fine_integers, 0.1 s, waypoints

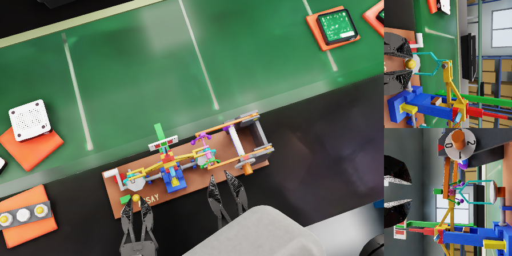R 288 -78 203, 99 1 14, -1 100 0, 27. L 316 134 84, 94 -19 -27, -20 -98 0, 19. Camera 153 38 1142, 28 -9 -96, -32 -95 0
28770,-7772,20343,-72,14338,23,2692,31568,13371,8412,23979,-2368,18238,1899

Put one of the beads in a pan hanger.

28776,-7793,20330,-57,14224,138,2754,32778,13112,7820,23945,-2368,18258,544
